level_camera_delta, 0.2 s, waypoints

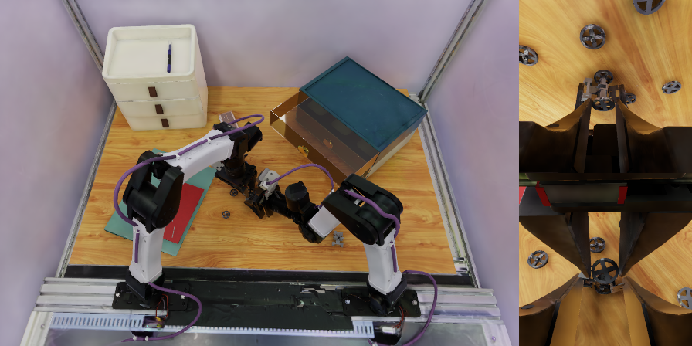R -34 926 460, -83 23 51, 52 -1 85, 45. L -47 904 472, 0 100 2, 52 -2 85, 24. Camera 957, -1 86 51, 100 1 0

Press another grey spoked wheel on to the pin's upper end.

R500500500500500500494 L501507499498500500493
